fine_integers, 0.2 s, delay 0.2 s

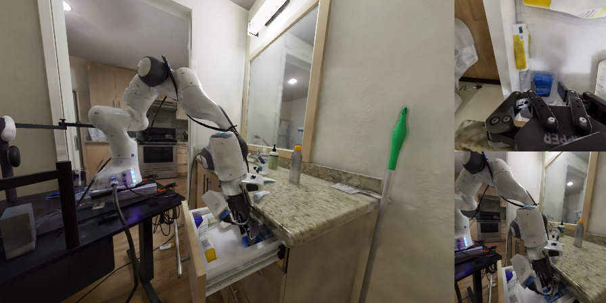R 668 138 -95, 21 19 -96, -88 47 -10, 47. Camera 829 -219 232, -58 80 -13, 80 59 5
66797,13779,-9487,-14913,24423,737,4710

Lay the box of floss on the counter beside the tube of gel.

67329,13591,-10707,-14777,24599,704,4703
